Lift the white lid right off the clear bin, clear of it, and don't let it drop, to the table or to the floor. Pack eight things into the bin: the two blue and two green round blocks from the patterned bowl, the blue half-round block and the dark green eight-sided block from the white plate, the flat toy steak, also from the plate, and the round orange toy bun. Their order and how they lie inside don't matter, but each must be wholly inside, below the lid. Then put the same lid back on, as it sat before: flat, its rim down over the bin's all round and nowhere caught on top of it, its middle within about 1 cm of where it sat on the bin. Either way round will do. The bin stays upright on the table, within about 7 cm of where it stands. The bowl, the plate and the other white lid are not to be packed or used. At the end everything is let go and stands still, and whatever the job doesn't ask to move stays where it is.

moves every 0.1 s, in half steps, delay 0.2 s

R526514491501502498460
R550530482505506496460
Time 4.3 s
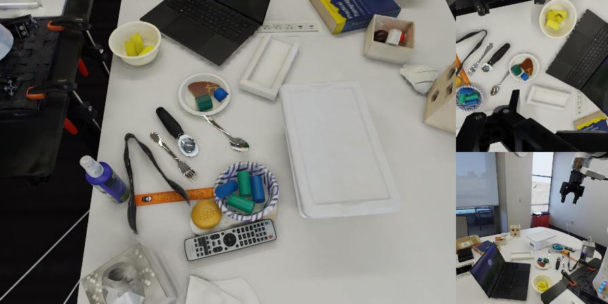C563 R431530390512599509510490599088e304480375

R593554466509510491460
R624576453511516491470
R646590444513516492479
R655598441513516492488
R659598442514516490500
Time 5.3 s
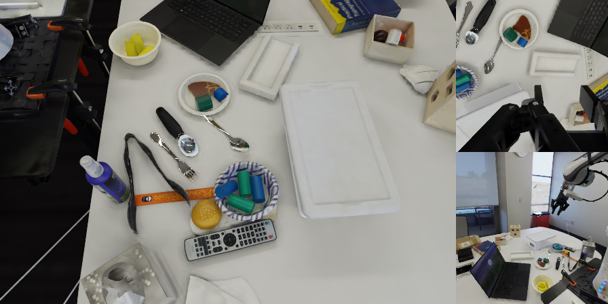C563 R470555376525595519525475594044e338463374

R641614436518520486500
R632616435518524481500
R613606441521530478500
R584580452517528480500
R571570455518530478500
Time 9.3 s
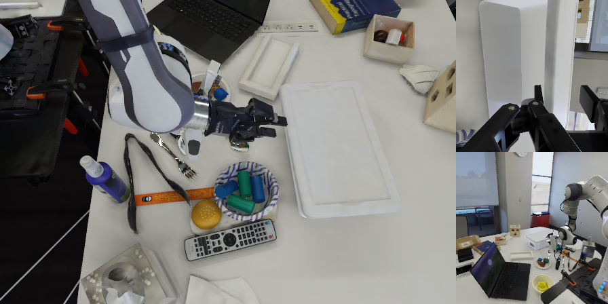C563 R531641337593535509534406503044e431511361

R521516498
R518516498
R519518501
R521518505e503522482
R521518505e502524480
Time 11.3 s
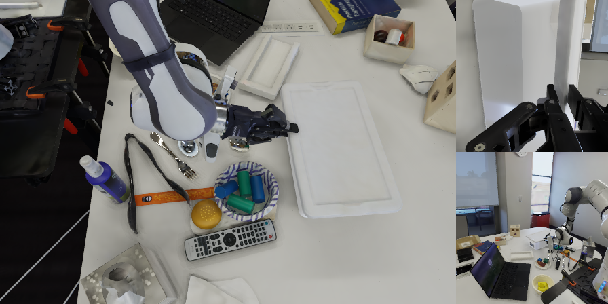C563 R539645337593534509534406503018e433517357

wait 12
R497480500
R499460502
R506438502
R515418503
R534394504500500503490
R546380508501500508490e469426512
R557356513501500516486e464414523
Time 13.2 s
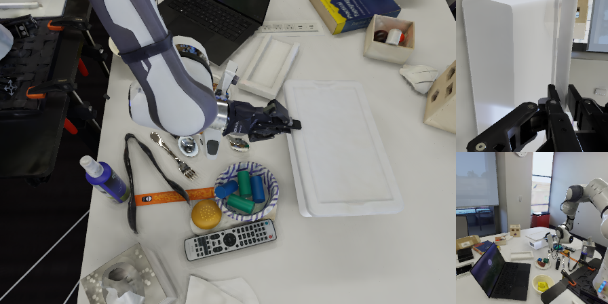C563 R540639337594534509533406504015e431513357

R563338515499500522487
R596352517499500526488
R628372517499502529489
R649442518499502529489
R653504516499504526490
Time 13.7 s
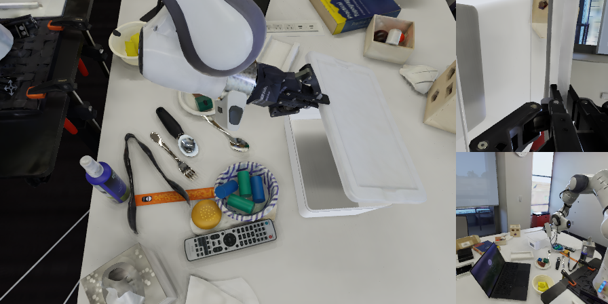C563 R550616338589545509545411506011e427502361

R623540504500506517490
R600590495501510516490
R583614488500510514490
R568616487501510513490
R559608490499510509490
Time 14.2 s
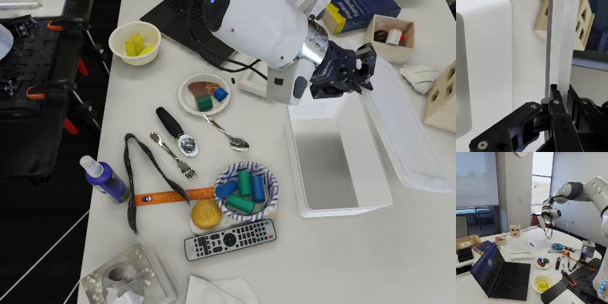C563 R568615342579560511559420508011e433514364

R551582494498510503490
R550556496497508498490
R548538498499506494490
R546532498497506493490
R543532499500504493490
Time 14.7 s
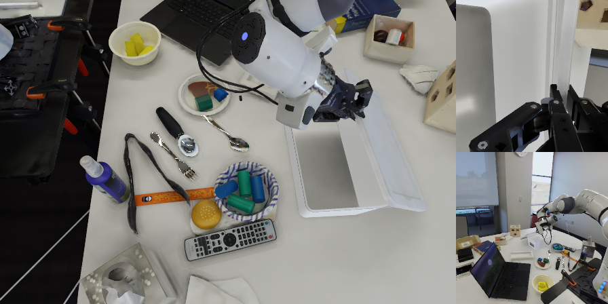C563 R573635341574567509566426507011e438535367

R540536502500504493490
R535526506499502494490
R527518507
R520512510
R514508508
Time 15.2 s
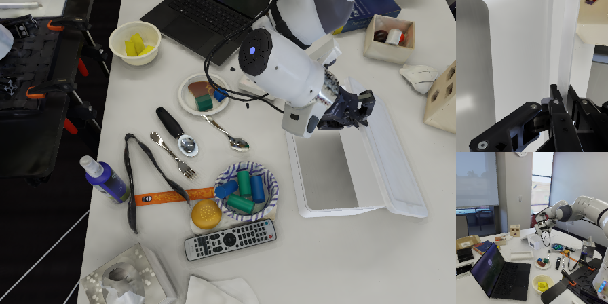C563 R577641340575566507565425507011e439546369

R511506508
R511504508
R509504509
R507502507
R505500506
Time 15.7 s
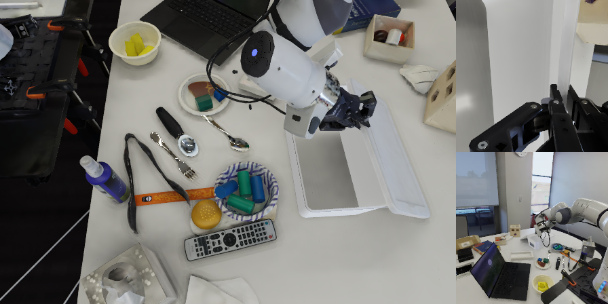C563 R579642340576565507565424507011e439549369

R503498502
hold
hold
hold
hold
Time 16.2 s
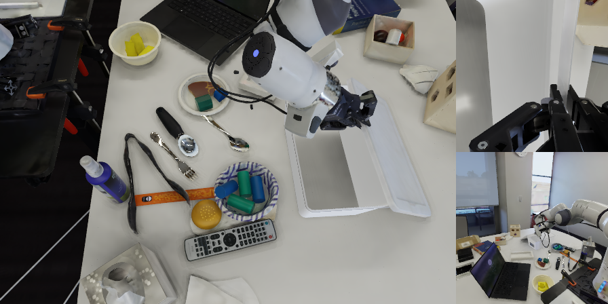C563 R579643341576565507564424507011e438551370

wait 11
R496486492501502498490
R490474486500504500490
R488482486
R484494488502504501490
R480508493
R480518498500504503490
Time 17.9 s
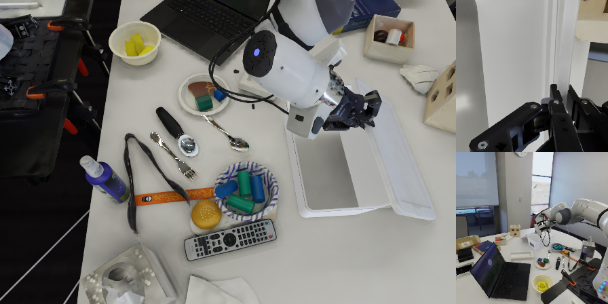C563 R580640339577564506564423506011e439550369

R483516500
R486510502
R488506503
R489506502
R489506502
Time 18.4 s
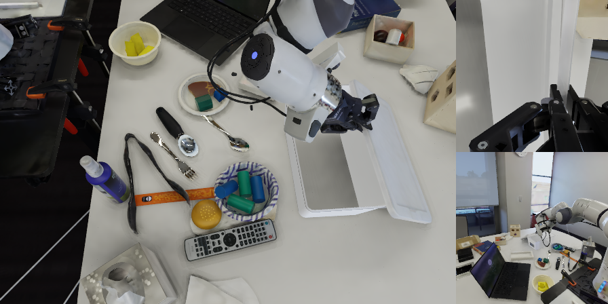C563 R579641338576565506564424504011e439549368

R489506502
R489504502
R492504501
R492502501
R496502499
hold
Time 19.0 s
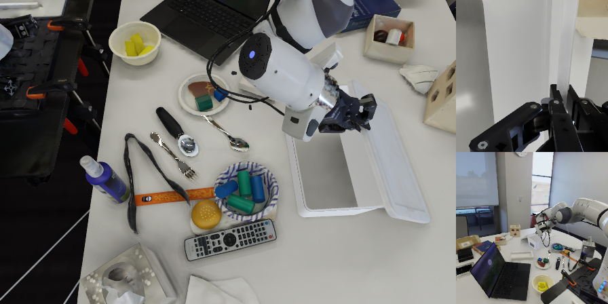C563 R578641338576565505564424504011e439549369

hold
hold
hold
R500500497500500500534
R498500499500500500534
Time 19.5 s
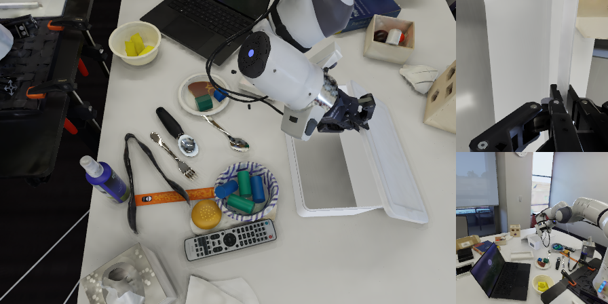C563 R577641338576565505565424504011e439548369

R498498499500500500533
R500498500500500497524
R500496500500500497515
R502494501498500499507
R488478499
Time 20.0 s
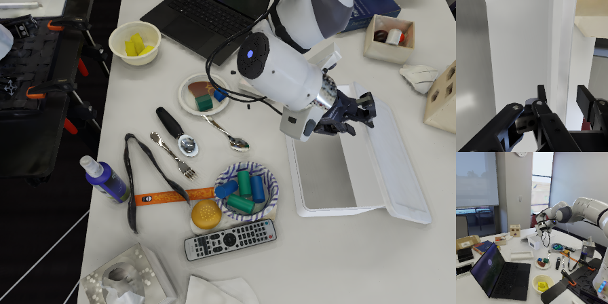C563 R577642338576565505565424503041e439547368

R474464499
R459450503492484504500
R448438504486468510500
R425440515480452515511
R404446532476440520511
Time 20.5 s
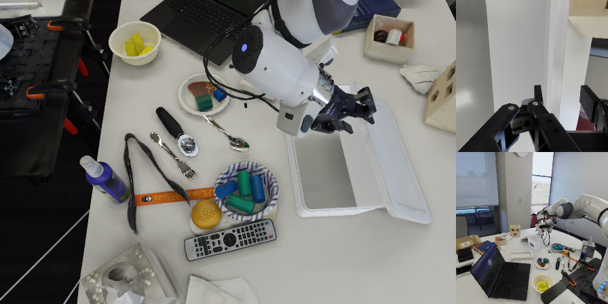C563 R574638338576565505564424507045e438540367

R375464544475438524508
R355476551474438526500
R351488554474438526500
R354492553471434526500
R358498551470434525500
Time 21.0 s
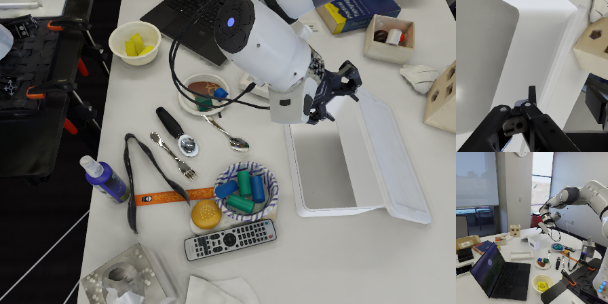C563 R560629343566573517563434540056e434517366

R364502550470434525500
R364508550468434524500
R366512550468434524500
R364516550468434524500e464440533
R362520549468434524500e464446533
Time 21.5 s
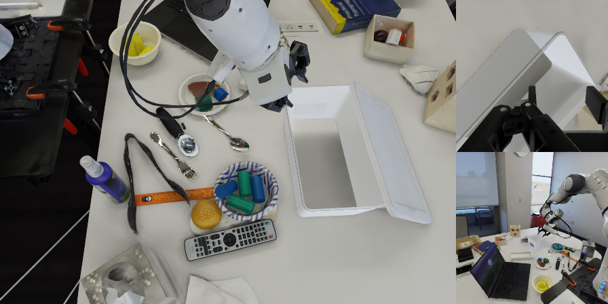C563 R536630354546585524547453575056e428500370

R363524547469434522500
R367526542469436520500
R372526539467438518500
R377528535466440517500
R382532534467440516500
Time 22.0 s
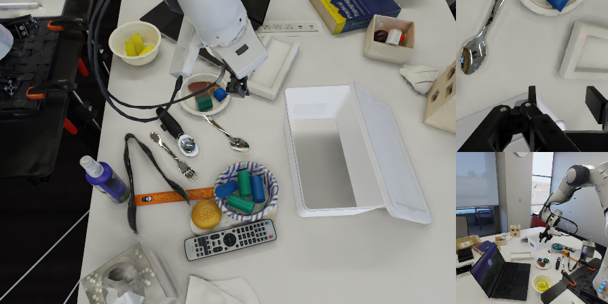C563 R510637365523595523516473595056e422491376

R388536533465440514500
R413538522465438514500
R439538510464438516500
R476544495471454509500
R506552485479470505500
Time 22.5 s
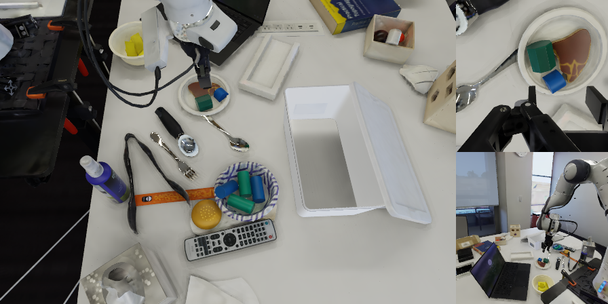C563 R484645375504599511479490597056e419488386

R523546477486484500500
R534534470488492499500
R541522473491496496500
R548512478493496495500
R548508480493496495500
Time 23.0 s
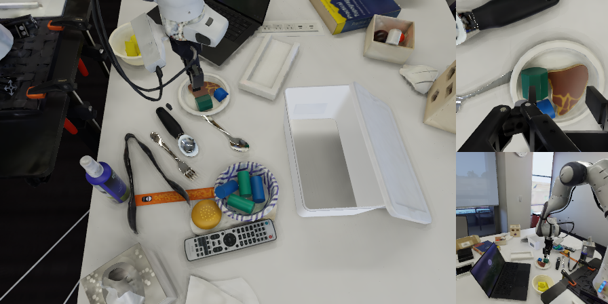C563 R477651377498600503464496593056e420491392

R547508482493498495500
R543510484495498497500
R533508492
R521506498
R510502503
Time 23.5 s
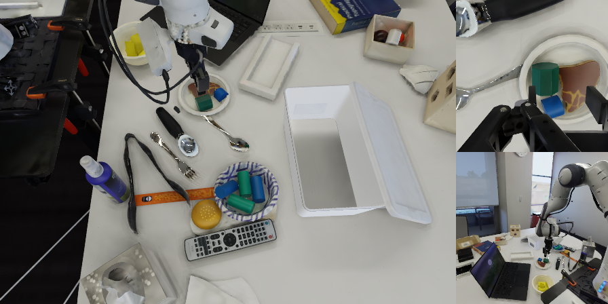C563 R481652374499600501462499593056e422492392

R502498504
R498496503
R496496502
R494496501
R494496501
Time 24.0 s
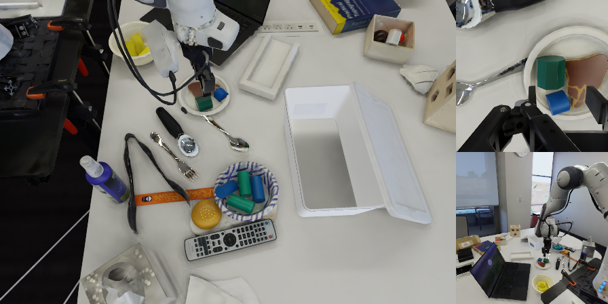C563 R484653374500600500462500593056e423494392

R494496501
R494496501
R494496501
R494496501
R494496501
R494496501
R494496501
R496496502
R496494502
R499494502
R499496502
hold
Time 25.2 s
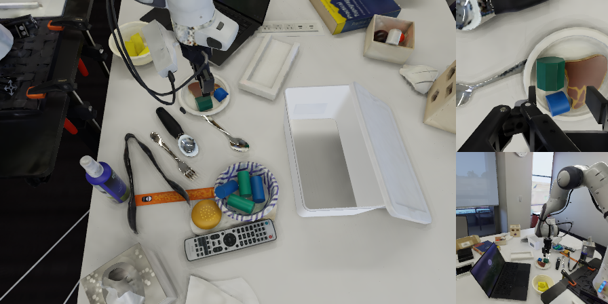C563 R483653374500600500463500593056e423494392

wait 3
R501522496
R500542493500496500500
R500558493
R504572491498494499500
R513562492498494496500
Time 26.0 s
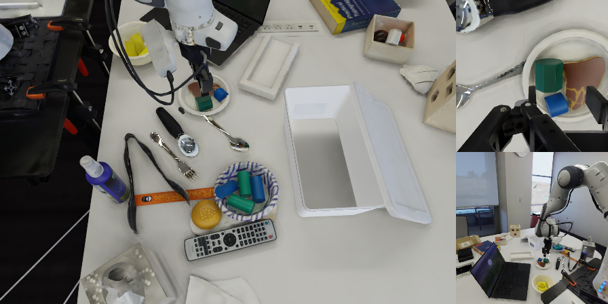C563 R482653374499600501463499593056e423494392

R521560495498496496500
R524558497499496494500
R527552497499496494500
R525550496499498494500
R523548495499498494500
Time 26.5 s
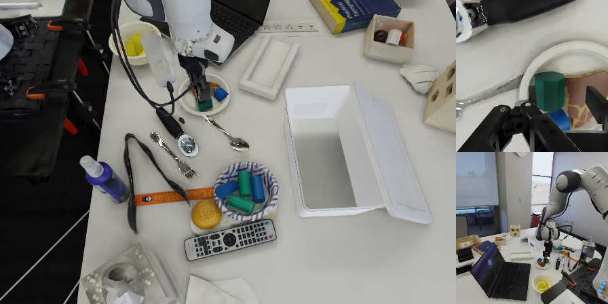C563 R480660373497600500461498592056e426499391

R522546496499498492500
R521546498499498492500
R521542498499498494500
R521538498
R521534498499500494500
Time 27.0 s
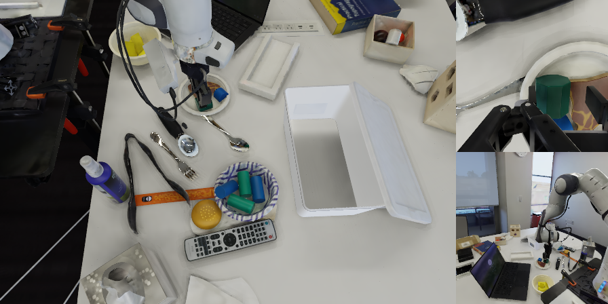C563 R480665373497600500461499592056e429502390

R521530498499500494500
R518526498500500493500
R518522498500500493500
R518520498500500493500
R517520497
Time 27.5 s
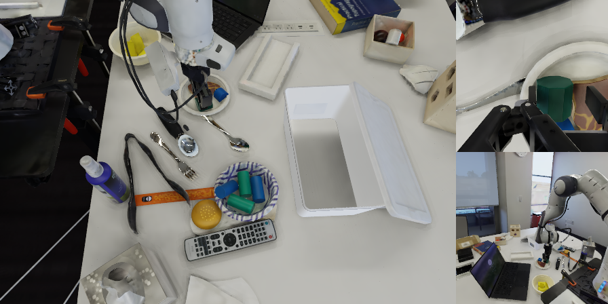C563 R481666373497600500460499592056e429504390

R517520497
R517520500
R517520500
R513520499501500496460
R511516498500500497460
R507512497498500499460
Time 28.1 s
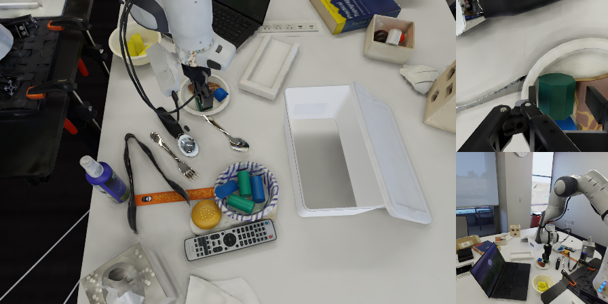C563 R482667373499600500460500592055e430505389

R504504501500500500460
R502502501500500500461
R499502502500500500461
R497502500500500500461
hold
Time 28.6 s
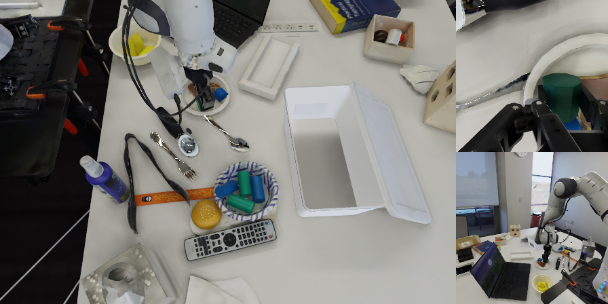C563 R483668373500600500460500592039e431506389

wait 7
R497480500
R497458500
R505428496498504499490
R511398491498508496490
R534370470496512495490
R549354456496516495490
R567354440498518496490
R580362432498518496490
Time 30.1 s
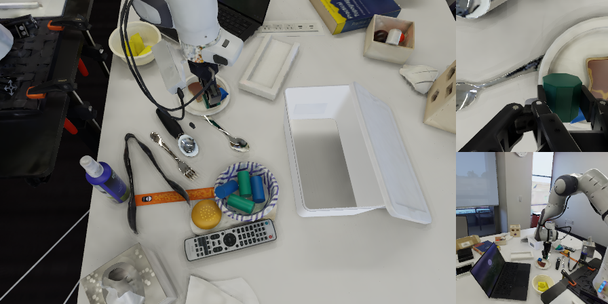C563 R490660369505600497463504593039e428502390

R592374426498518496490
R599384420498518496490
R605396418498520496490
R609404416496520495490
R617420412496520495490
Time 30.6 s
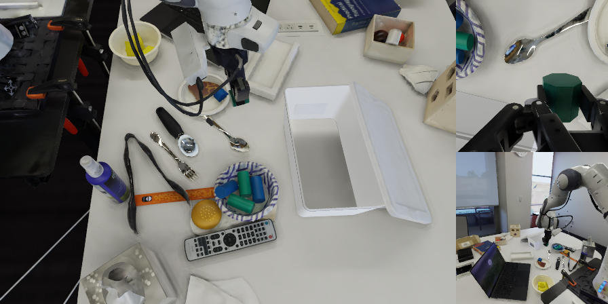C563 R508638355512599495473508596039e424495389

R623436403493520495490e532542462
R629462395493522495490e547568455
R633478389492524494490
R634512392492524494490
R635540397492524494490
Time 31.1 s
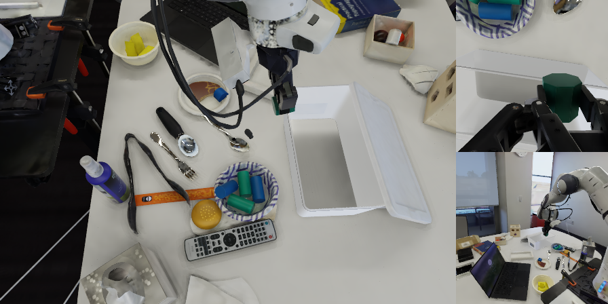C563 R531625339519598492485511598039e428500384

R614586416490524493490
R595620433490524493490
R563630459492518494490
R547622479492512494490
R536596491495508494490
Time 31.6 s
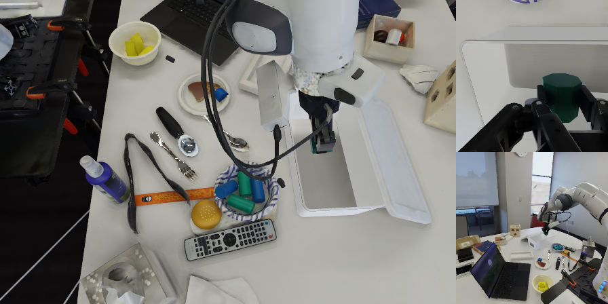C563 R549637322522596486500515599039e437523375

R531574498496506495490
R528550498498504496490
R527536497
R525522496
R522514496
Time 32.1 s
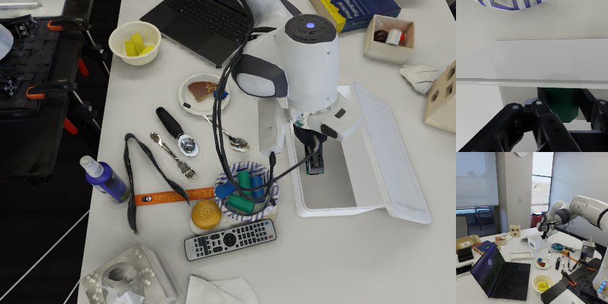C563 R551659321523596482503517598039e439544372

R520504497
R518498498
R516494499498502499514
R514492500498502499514
R513488499498502499514
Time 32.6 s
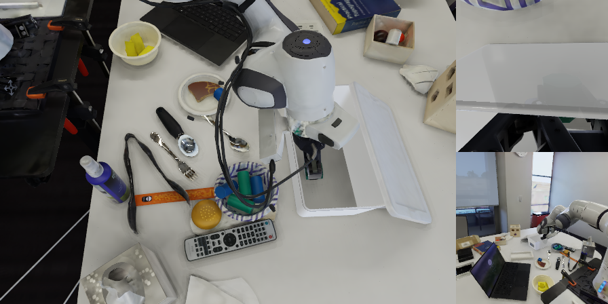C563 R552664320524595482503518598039e439551370

R513484499500504500509e498496489
R511482498e500494490
R510482497
R508480496
R506484499
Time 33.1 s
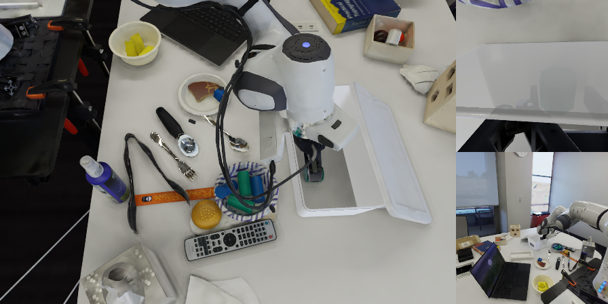C563 R553665321524595483504516599053e438552369

R502488501
R499494502
R494496501
R494498501
R494498501
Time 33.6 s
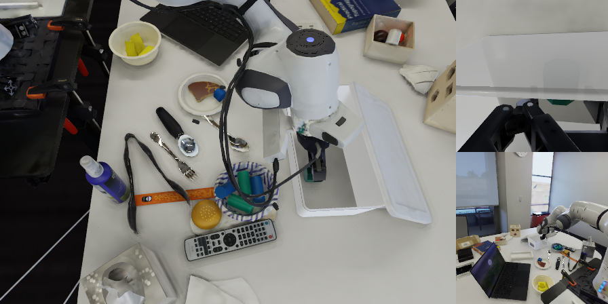C563 R554664320525595481505518598053e438552369

R496496502
R499496502
R497498500
hold
hold
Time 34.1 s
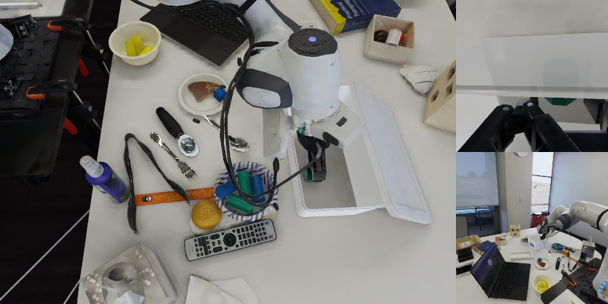C563 R554663320524595482505518598053e438551368

hold
R497478500
R497456500
R497414500
R495380504
R478360517501500506500
R459352530505502511500
R419390558507506515529
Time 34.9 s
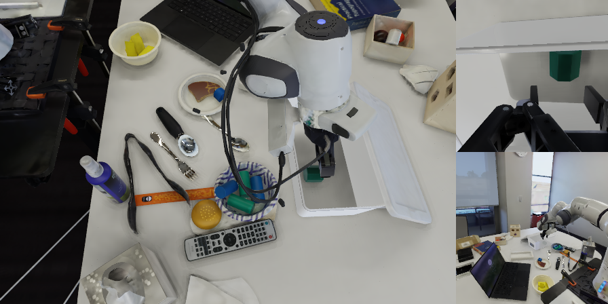C563 R556652319525595482506517598053e439543370

R387428579507508515529
R361474595507508515526
R348502600505510513517
R347512597506512509508
R353512592505514506500e452396557
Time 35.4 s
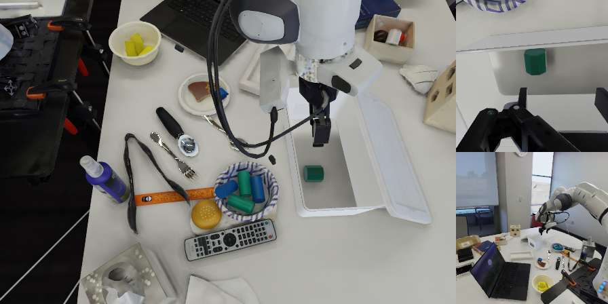C563 R545636333517598487506512599077e436519379

R358508588505516503500
R364504587506516502500
R368502585506516502500
R372500586506516502500
R376500584506516502500
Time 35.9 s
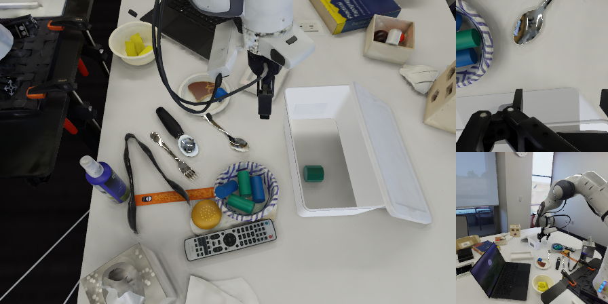C563 R520642354508599491510508599082e430504389

R380502582507518500500
R383504581506518499500
R385506578504518498500
R396516571504518498500
R405526565506518499500
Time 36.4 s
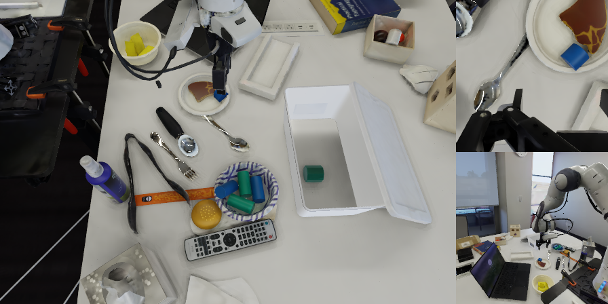C563 R495646374500600497514503599082e423495396

R441540534504518498500
R475550504501516496500
R504536481497514493500
R520526468496514492500
R527516465497512490500e519518487
